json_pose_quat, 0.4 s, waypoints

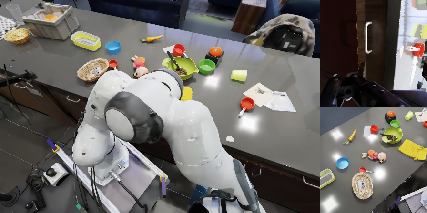R 249 -461 44, 82 27 -50, 48 16 86, 88. Camera -36 -342 796, 43 35 -83, 63 -78 0
{"arm": {"position": [0.249, -0.461, 0.044], "rotation": [0.294, 0.508, 0.702, 0.403], "gripper": 0.088}}

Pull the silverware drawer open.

{"arm": {"position": [0.275, -0.453, 0.013], "rotation": [0.295, 0.508, 0.702, 0.403], "gripper": 0.045}}
